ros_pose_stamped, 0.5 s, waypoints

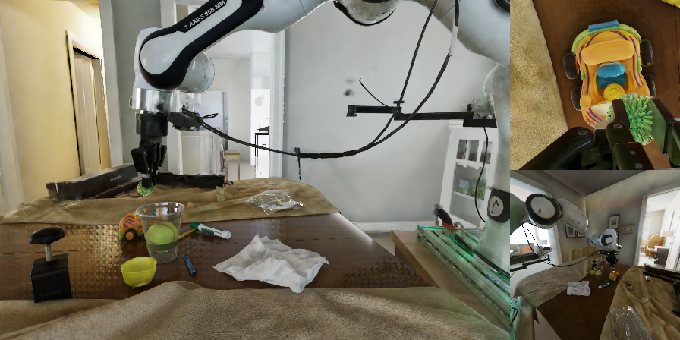R 769 -78 141, 13 -1 -99, -6 100 -1, 22. Camera 405 545 282, 16 -97 -17, -99 -16 0
pose: {position: {x: 0.7686, y: -0.0775, z: 0.1405}, orientation: {x: -0.028, y: 0.998, z: -0.005, w: 0.063}}
gripper: {position: 0.0225}

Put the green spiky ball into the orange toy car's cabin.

pose: {position: {x: 0.7870, y: -0.0926, z: 0.1379}, orientation: {x: -0.056, y: 0.995, z: -0.012, w: 0.076}}
gripper: {position: 0.0125}
